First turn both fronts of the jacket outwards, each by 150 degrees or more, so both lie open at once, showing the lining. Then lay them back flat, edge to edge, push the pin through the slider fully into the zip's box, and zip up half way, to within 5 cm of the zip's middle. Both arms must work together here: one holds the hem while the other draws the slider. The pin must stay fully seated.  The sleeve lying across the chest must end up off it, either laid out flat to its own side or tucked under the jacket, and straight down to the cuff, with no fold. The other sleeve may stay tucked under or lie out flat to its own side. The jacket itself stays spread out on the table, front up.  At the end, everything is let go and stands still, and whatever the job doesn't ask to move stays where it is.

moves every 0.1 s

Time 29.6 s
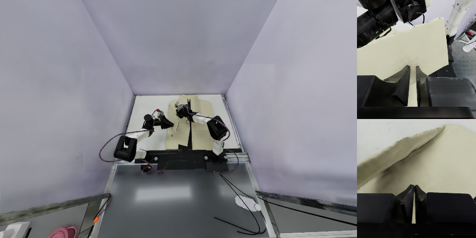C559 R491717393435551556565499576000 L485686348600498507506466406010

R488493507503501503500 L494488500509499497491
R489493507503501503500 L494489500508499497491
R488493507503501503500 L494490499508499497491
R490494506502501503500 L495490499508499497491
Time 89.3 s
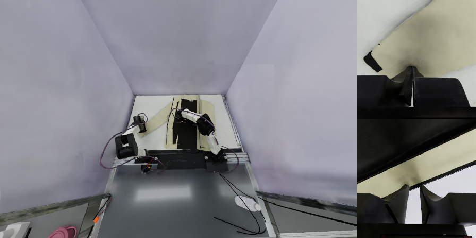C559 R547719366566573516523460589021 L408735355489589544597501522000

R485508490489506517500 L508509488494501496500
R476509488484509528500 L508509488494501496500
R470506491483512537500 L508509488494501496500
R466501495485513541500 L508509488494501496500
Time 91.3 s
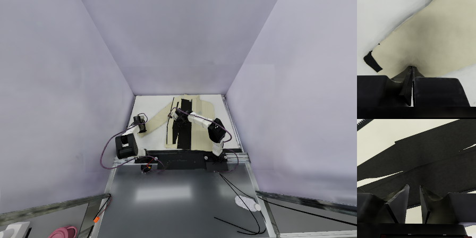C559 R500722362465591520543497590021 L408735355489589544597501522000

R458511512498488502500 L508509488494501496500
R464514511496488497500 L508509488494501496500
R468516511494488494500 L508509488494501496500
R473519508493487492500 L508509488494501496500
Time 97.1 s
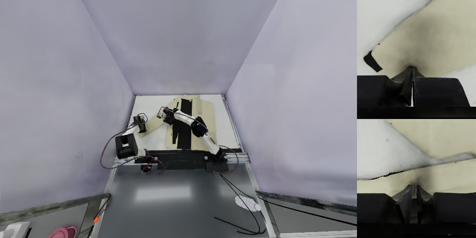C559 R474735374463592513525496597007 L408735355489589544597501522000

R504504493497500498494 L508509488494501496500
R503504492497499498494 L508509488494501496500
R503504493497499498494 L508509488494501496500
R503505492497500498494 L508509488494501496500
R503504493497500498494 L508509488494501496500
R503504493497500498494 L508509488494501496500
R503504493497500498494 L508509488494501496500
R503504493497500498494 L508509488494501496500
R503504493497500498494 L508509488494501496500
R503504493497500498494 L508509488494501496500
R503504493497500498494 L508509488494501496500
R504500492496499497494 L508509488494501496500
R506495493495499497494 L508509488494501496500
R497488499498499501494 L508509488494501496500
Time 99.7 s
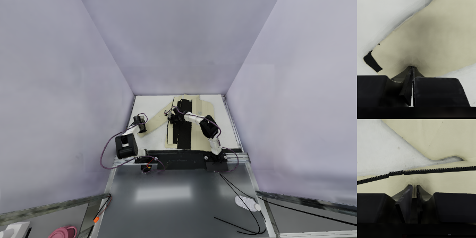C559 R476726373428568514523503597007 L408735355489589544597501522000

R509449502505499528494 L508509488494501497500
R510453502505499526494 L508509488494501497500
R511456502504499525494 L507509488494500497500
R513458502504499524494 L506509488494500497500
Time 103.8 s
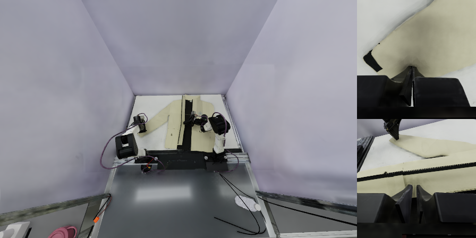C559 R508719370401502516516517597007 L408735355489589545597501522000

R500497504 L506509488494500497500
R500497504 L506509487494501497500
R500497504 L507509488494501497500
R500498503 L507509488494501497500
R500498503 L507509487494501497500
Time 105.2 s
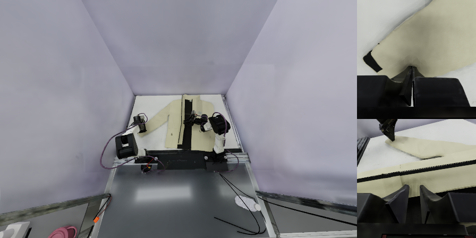C559 R508718372402501520520515597021 L408735356490589545598500522000

R506517495495499495500 L506509487494500498500
R515524493494504487500 L505509486493500498500
R523529491493509480500 L505509486493500498500
R532526487492512476500 L505509484492500498500
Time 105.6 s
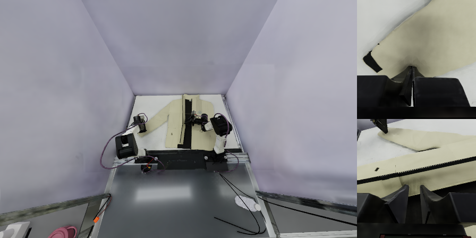C559 R512721374404512526528512595021 L408735356490589545597500522000

R538525483491514474500 L505508483492500498500
R541529480488514474500 L505505482491500497500
R542533477486514474500 L505502482490500497500
R540532476485515475500 L505496482490501497500
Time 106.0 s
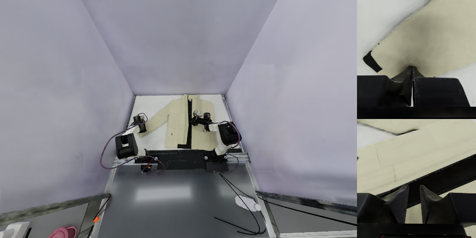C559 R525722376417533546549502587021 L409735355490589544597500522000

R536531471484514477500 L505489483489501497500
R531528467480518481500 L503482490492500498500
R528526465478522484500 L500475498495499499500
R522523460474528488500 L501469512501501500500
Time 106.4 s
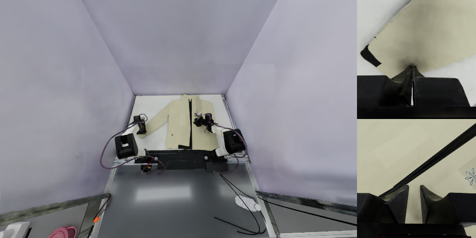C559 R537723375439551560567494574021 L410733350493594533598499522000

R514520455471532491500 L504466521505503501500
R509518451470534493500 L516470527506510502500
R507516450470535494500 L527474530507518502500
R505509453473535494500 L538479532506522501500
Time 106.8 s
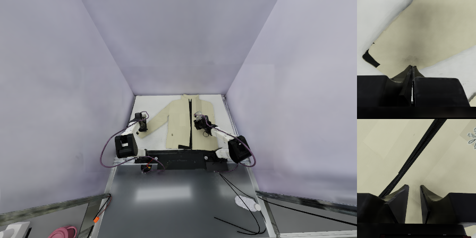C559 R540724364464568564586498551021 L415728354496594535599499513000

R503502457476535494500 L543483533505524501500
R502499458477535495500 L545484533505525501500
R502499457477536495500 L548484532505526501500
R499501457477535496500 L548484531505526500500
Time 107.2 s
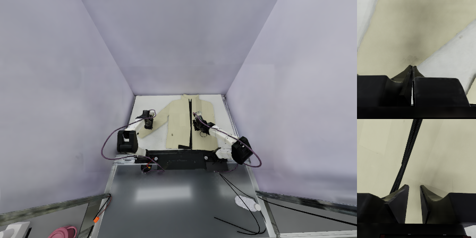C559 R539719357487578561597497524021 L429728360505594533599498490000

R495503457476535496500 L549484531505526500500
R488509456475535500500 L549485531505526500500
R483510456476536504500 L550485530505527500500
R479513455476537508500 L551485529504527499500
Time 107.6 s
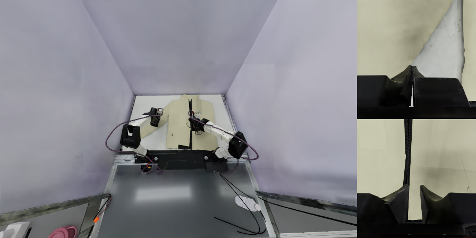C559 R534717350503587550600499496021 L443729366513595530594498466000

R477514455477538510500 L551484528504528499500
R475515455477539511500 L552485527504528499500
R473515454476540511500 L552485525504528499500
R471515452474540511500 L552485525503528498500
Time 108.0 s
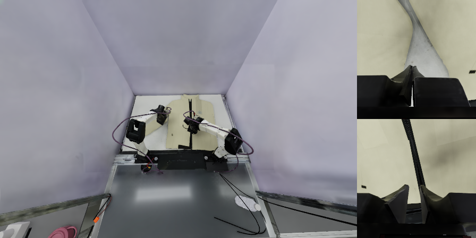C559 R526718343508592537593506464021 L458729372520595524583497444000

R470514452474540511500 L552485525503528498500
R471514451473539511500 L549486527504526498500
R472513451473538510500 L547487526505524497500
R475513455474534509500 L539490523506515497500
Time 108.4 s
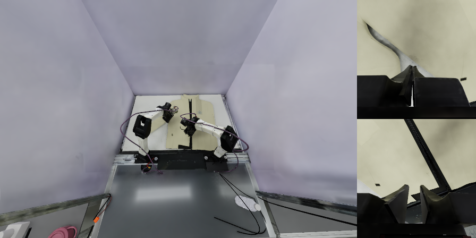C559 R517720336506598521576509435021 L471729379526595518569495427000

R478512459476531507500 L531492521507508496500
R484512465480521505500 L522495516507504497500
R489512470485513503500 L518496517508503496500
R494512474487508502500 L517497517508502496500
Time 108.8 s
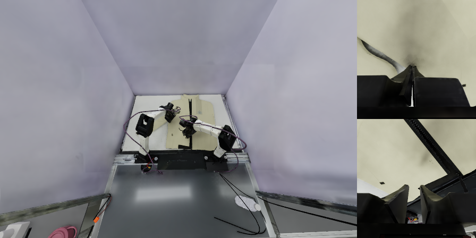C559 R513721332503599512563508423021 L475732380527595518566495425000

R496514476488507502500 L516499516508502496500
R498516477487508502500 L515503512507502497500
R500518476487508501500 L515506510506502497500
R504519475486508500500 L512508505504502498500
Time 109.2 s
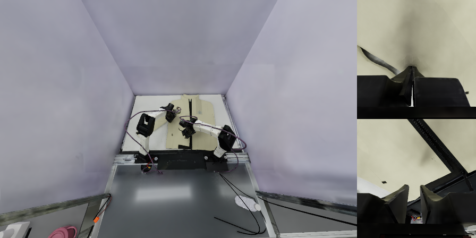C559 R511722332500599511560509420021 L477735382528594519565496424000

R506519475486508499500 L510509503503502499500
R507517475487506499500 L510509503503502499500
R506515475487505499500 L510509503503502499500
R505513477488505499500 L510509504503502499500
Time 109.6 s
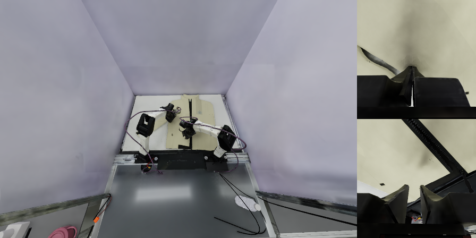C559 R512724331500600510558508419021 L477735382528594520565496424000

R504511477488505499500 L510508504503502499500
R504511478488504499500 L510508504503502499500
R504511478488504499500 L510509503503502499500
R504510479489503499500 L510509503503502499500
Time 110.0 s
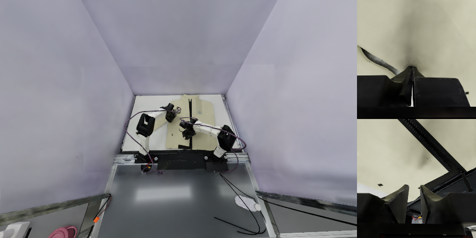C559 R512725329500600506557505418021 L477735382528594520565496424000

R504508483491502498500 L510508504503502499500
R503505488494501498500 L510509503502502499500
R502502493496501498500 L510508504502502499500
R502501496 L510509503502502499500
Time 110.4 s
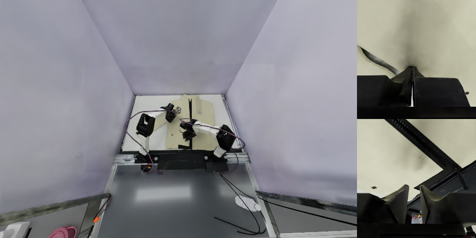C559 R512727326501600499554499416021 L477735382528594520565497424000

R501500498 L510509503502502499500
L510509503502502499500
L510509503502502499500
L510508504502502499500
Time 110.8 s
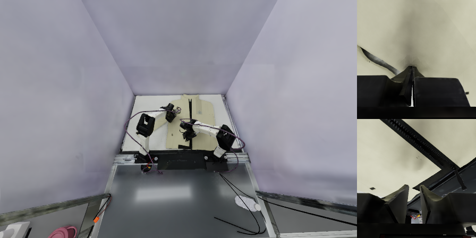C559 R513727326502600498554498416021 L477735382528594520565497424000

L510509504502502499500
R500506506503496502500 L510509503502502499500
R500513510505494504500 L510508503502502499500
R504518511504494504500 L510509503502502499500
R506518512504495504500 L510508503502502499500
R505514513504496504500 L510509503502502499500
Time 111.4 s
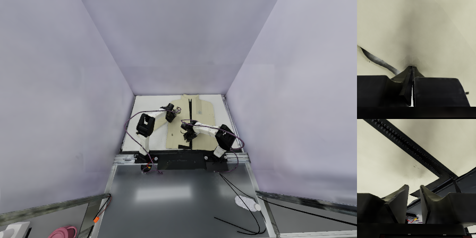C559 R515732326502600498557498418021 L477735382528594520565497424000

R502509512504497504500 L510509503502502499500
R500508509504498503500 L510509503502502499500
R499507508503499502500 L510509503502502499500
R500508507503500502500 L510508503502502499500
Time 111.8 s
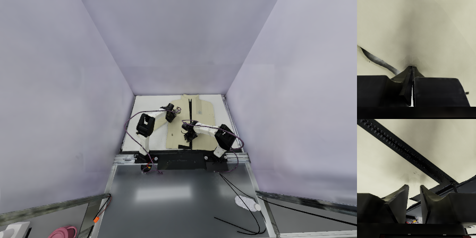C559 R516734326501600499558499418021 L477735382528594520565497424000

R502509506502500501500 L510509503502502499500
R503509505501500500500 L510509503502502499500
R503509505 L510509503502502499500
R502507506 L510508503502502499500
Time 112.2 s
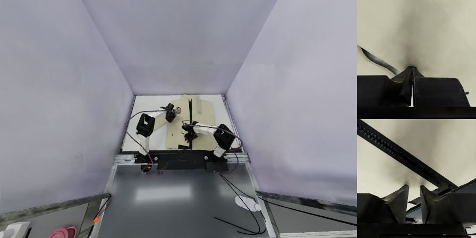C559 R517736326502600498558497418021 L477735382528594520565497424000

R501504506 L510509503502502499500
R501504506 L510509503502502499500
R501504506 L510509503502502499500
R501504506 L510508503502502499500
R501504506 L510509503502502499500
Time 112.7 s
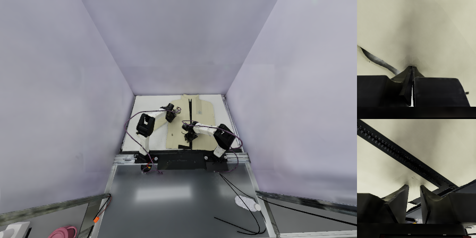C559 R517737326501600498557498418021 L477735382528594520565497424000

R501503505 L510509503502502499500
R501503505 L510509503502502499500
R501502504 L510509503502502499500
R501502504 L510508503502502499500
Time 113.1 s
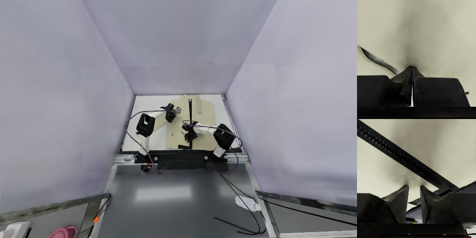C559 R517737326501600498558498418021 L477735382528594520565497424000

R501502504502500500479 L510509503502502499500
R501502504502500500479 L510509504502502499500
R503502502501500499486 L510509504502502499500
R505502499500500498493 L510509503
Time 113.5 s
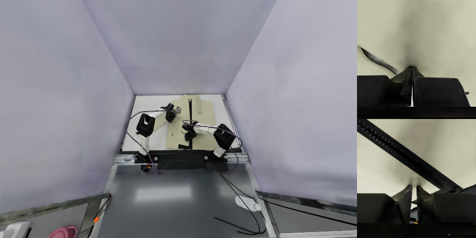C559 R516737327499600500557501418007 L477735382528594520565497424000

R505502499500500498493 L510508503
R504502499500500498493 L510509503
R504502499 L509509503
R504502499 L510509503
R505502499 L510509503
R504502499 L510509503
R504502499 L509509503
R505502499 L510509503
R505502499 L509509503
R504502499 L510509503
R502500500499499498493 L509509503
R501499500 L510509503
R502499500500496498493 L510509503
R502499501500493499493 L510509503
R505499500501492500494 L509509503
R507499500501490500494 L510509503
R508499499501491500493 L509509503
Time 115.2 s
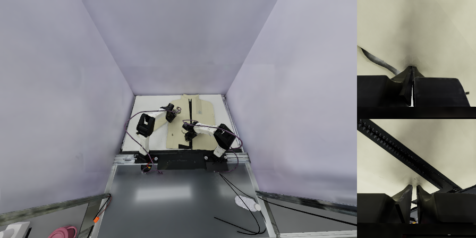C559 R517737328498600500560501420007 L477735382528594520565497424000

R511499498501492500493 L509509503
R510499497501493499493 L509509503
R509499497501494498493 L508509503
R508499496500495497493 L508509503
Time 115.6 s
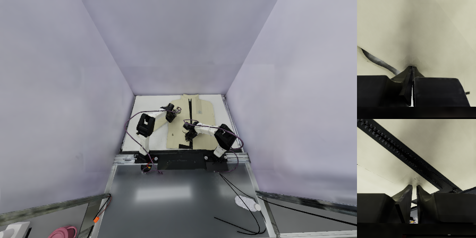C559 R517737328497600501562503421007 L477735382528594520565497424000

R508499496500495497493 L508509503
R508499496500495497493 L508509503
R508499496500496497493 L508509503
R508499496500496497493 L508509503
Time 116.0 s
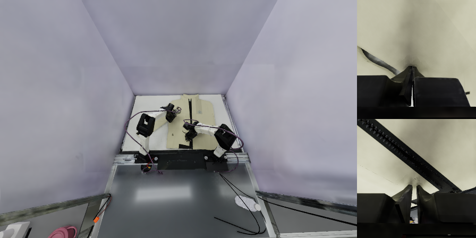C559 R517737328497600501563503422007 L477735382529594520565497424000

R508499496500497497493 L508509503
R507499496500498497493 L507509503
R506499496 L507509503
R505499496 L506509503
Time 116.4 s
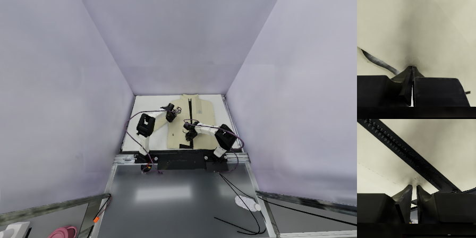C559 R518737328498600503565504424007 L478735382529593520565496424000

R504499496 L506509503
R504499496 L506509503
R503499496 L505509503
R503499496 L505509503
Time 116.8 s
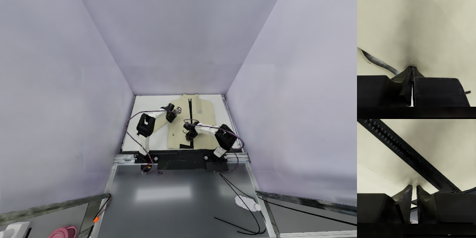C559 R519737328499600503565503424007 L478735382530593520565496424000

R501500496 L504509503
R500500497 L503509503
R499500497 L503509504
R499500497 L502509504
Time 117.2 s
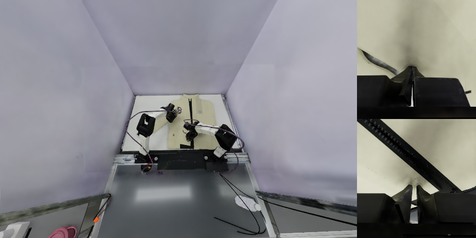C559 R520737328500600503565502424007 L479735382531593520564495424000

R499500498 L502509504
R499500499498500501493 L502509504
R499500500 L502509504
R501500500498498501493 L502509504
R502500499499496501493 L501509504
R504500498499494501493 L501509504
R505500496499492501493 L501509504
R506500496499492501493 L501509504502500502500
R505500496499493501493 L500509504502500503500
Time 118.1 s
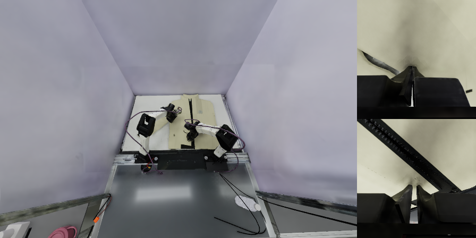C559 R522737328500600502567502425007 L480735381532593519564494423000

R503500496499494501493 L499509505502500503500
R501500497499494501493 L498509506503500503500
R500500497499495502493 L498509506503500503500
R500500497499495502493 L498509506503500503500
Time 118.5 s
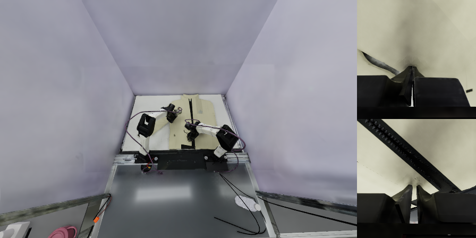C559 R523737328500600502567502426007 L480735381532593519564493423000

R500500497499495502493 L498509506503500503500
R499500497499495501493 L497509506503500503500
R498500498499495501493 L497509506503500503500
R498500498499495501493 L497509507503500503500
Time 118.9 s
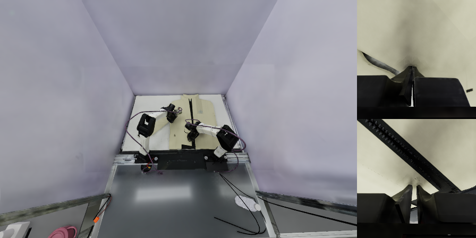C559 R523737328500600503568502426007 L481735381533593519563493423000

R498500498499496501493 L497509507503500503500
R499500499499495501493 L497509507503500503500
R500500501499494501493 L497509507503500504500
R501500500499492501493 L497509507503500504500
R502500499499491501493 L496509507503500504500
R503500497499490501493 L496509507503500504500
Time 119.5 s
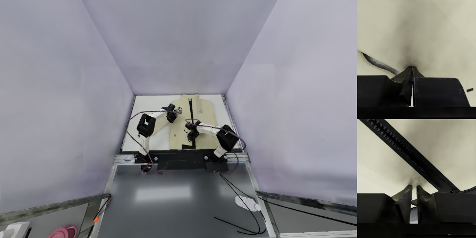C559 R524737328500600502570502428007 L481735380533593518563493423000

R504500496499490501493 L496509507503500504500
R504500495499491501493 L495509507503500504500
R505501495499492501493 L495509507503499504500
R504501495499494501493 L494509508503499504500
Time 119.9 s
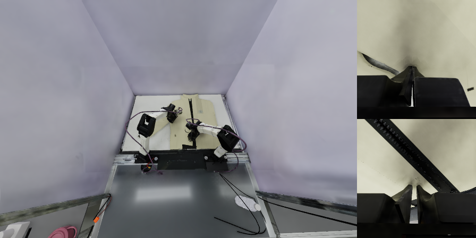C559 R525736328500600503573502431007 L482735380534592518563492423000

R503501495498495501493 L493509508503499505500
R502501495498495500493 L493509509504499505500
R501501495498495500493 L492509509504499505500
R501501495498496500493 L492509509504499505500
R501501495498496500493 L492509509504499505500
R501501495498496500493 L492509509504499505500
R501501495498496500493 L492509509504499505500
R501501498498495500493 L492509509504499505500
R500501500498494500493 L492509509504499505500
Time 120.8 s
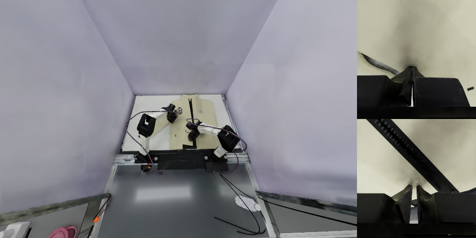C559 R525736328500600503573503432007 L482735380534592518563491423000

R502501499498492500493 L492509509504499505500
R503501498498491500493 L492509509504499505500
R505501496498490500493 L492509509504499506500
R506501495498490500493 L492509509504499506500
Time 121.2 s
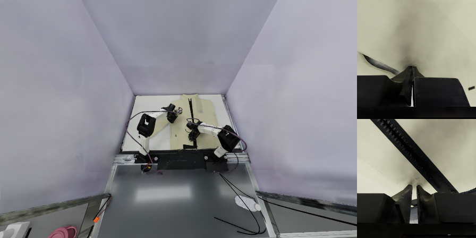C559 R526736328500600503576502435007 L482735380535592518563491423000

R507501494498491500493 L491509509504499506500
R508501493498492500493 L491509509504499506500
R507501493498494500493 L490509510504499506500
R506501493498495500493 L490509510504499506500
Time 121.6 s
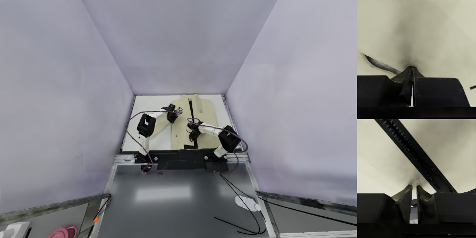C559 R528736328499600504578503438007 L483735380535592517563491423000

R504502494498495500493 L490509510504499506500
R503502494498496500493 L490509510504499506500
R502502495498496500493 L490509510504499506500
R501502495498496500493 L490509510504499506500
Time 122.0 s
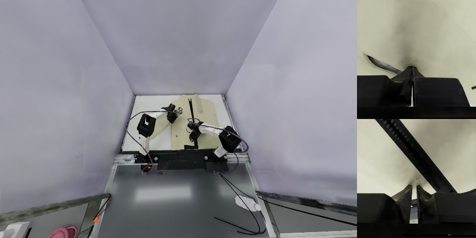C559 R528736327499600504579503439007 L483735380535592517563491423000

R501502496498496500493 L490509510504499506500
R501502496498497500493 L490509510504499506500
R501501496498497500493 L490509510504499506500
R501501496498498500493 L490509510504499506500
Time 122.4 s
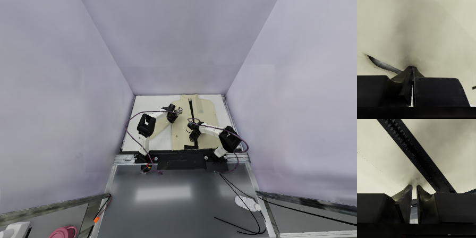C559 R529736327499600504580503440007 L483735380535592517563491423000

R500501496 L490509510504499506500
R501501497498498500514 L490509510504499506500
R501500498497498500511 L490509510504499506500
R501499499497499500510 L490509510504499506500
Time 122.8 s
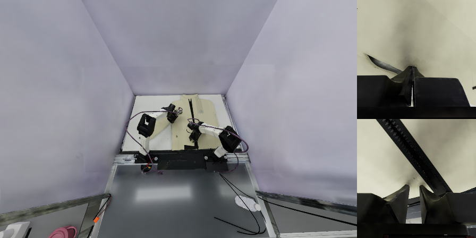C559 R530736326500600502582501443019 L483735380535592518563491423000

R497498503 L490509510504499506500
R497496503499503500500 L490509510504499506500
R497494503499504500500 L490509509504499506500
R497492504499507500500 L490509509504499506500
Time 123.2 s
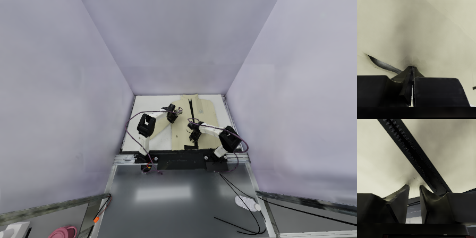C559 R530736326500600501583501444019 L483735380535592518563491423000

R497491505499510499500 L490509509504499506500
R498491506499517499500 L490509509504499506500
R499492508500524499500 L490509509504499506500
R500493509500524499500 L490509509504499506500
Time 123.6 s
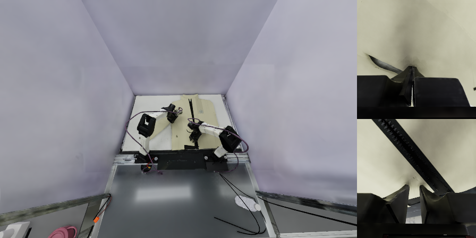C559 R530735325501600499578498438019 L483735380535592518563491423000

R500493509501521499500 L490509509504499506500
R498494511502516500500 L490509509504499506500
R490494520507514504500 L490509509504499506500
R484495526510512506500 L490509509504499506500
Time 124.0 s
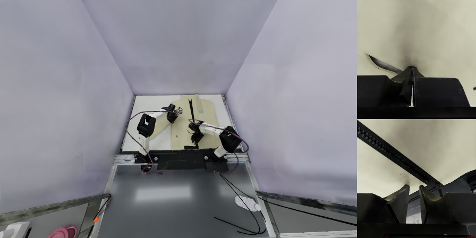C559 R534734320508599491573488433019 L483735380535592518563491423000

R482496528511511507500 L490509509504499506500
R481496528511510508500 L490509509504499506500
R481497529512510508500 L490509509504499506500
R481496528511509508500 L490509509504499506500
